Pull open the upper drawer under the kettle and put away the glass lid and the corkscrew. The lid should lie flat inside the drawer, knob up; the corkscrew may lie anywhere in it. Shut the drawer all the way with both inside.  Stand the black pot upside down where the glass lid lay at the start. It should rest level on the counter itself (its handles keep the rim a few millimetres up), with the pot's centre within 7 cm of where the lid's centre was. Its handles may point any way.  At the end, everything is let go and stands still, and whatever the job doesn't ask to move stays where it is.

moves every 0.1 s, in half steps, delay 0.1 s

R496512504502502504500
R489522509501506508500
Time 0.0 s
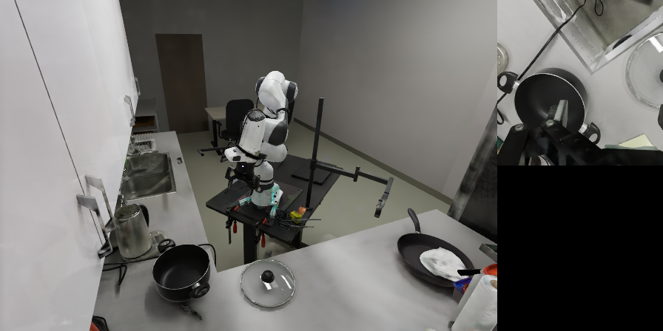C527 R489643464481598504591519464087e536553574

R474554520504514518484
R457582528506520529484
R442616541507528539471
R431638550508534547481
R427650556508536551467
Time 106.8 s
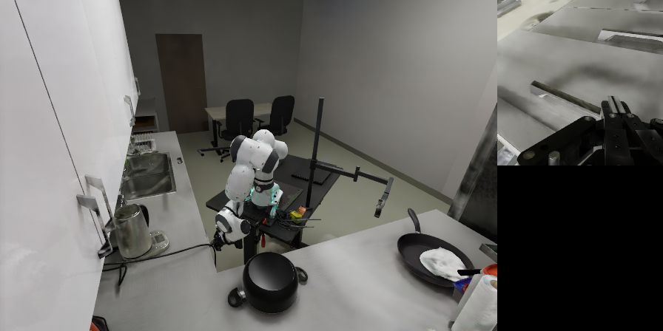C527 R444761514442570541504554416000e505605484

R463500485499496508500
R469500487501496508500
R471500487501496506500
R471500487501496506500
R471500487501496506500
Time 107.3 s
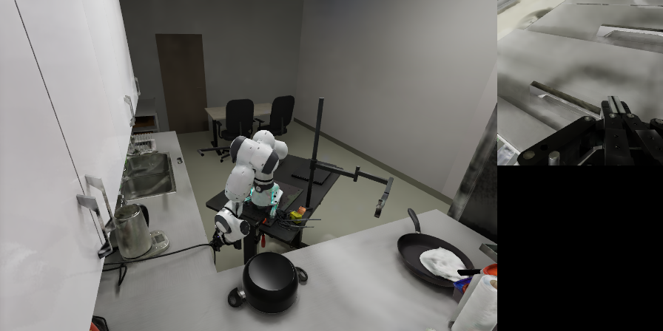C527 R443761514441569541504553415000e505606484

R475500490499496506500
R481500490
R491500493
hold
hold
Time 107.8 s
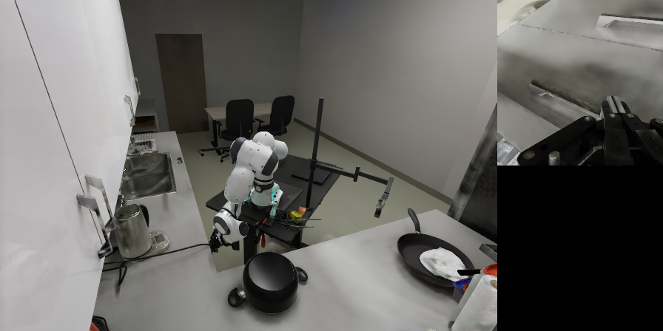C527 R439761513438568540504553416000e505607484

hold
R502498498500500496500
R506496497503500492500
R518490498504498480500
R528486496507498468500
R545470492508500453500
R559454491507502442500
R570408478497500436500
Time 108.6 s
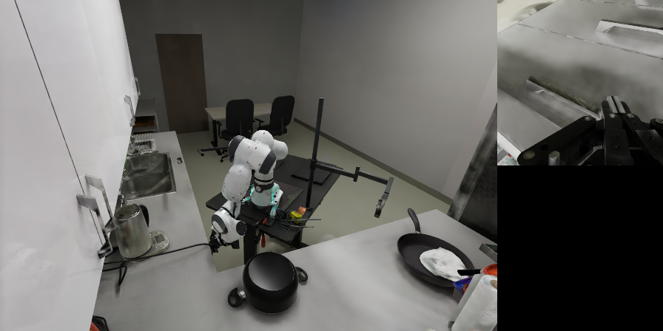C527 R440761511444572542512557419000e502603486

R581366465490498431500
R588334451483498436514
R593316440481498442514
R598312434485496459540
R602320434492496473539
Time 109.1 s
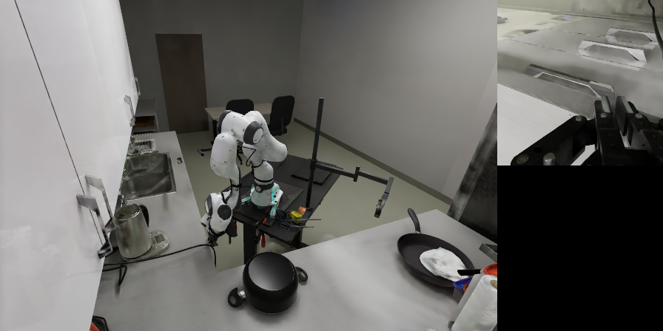C527 R445742501470588538529546416013e491579506

R603342441497494484540
R601364448501496488540
R585402471501496490540
R567430488501496490540
R554462507501498490538
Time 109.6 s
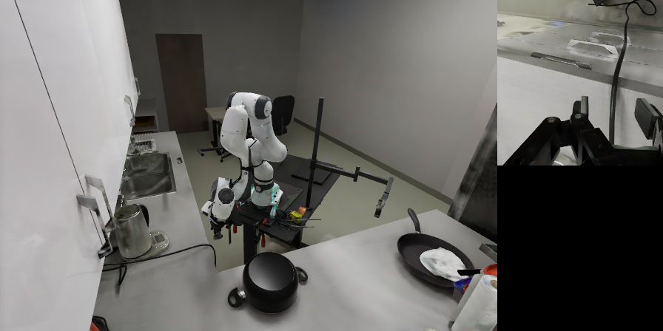C527 R455716485474590535533542415055e500562524

R547482518503498490528
R542492522503498490519
R542496522503498490510
R542496520501498490500
R540496520501498490500
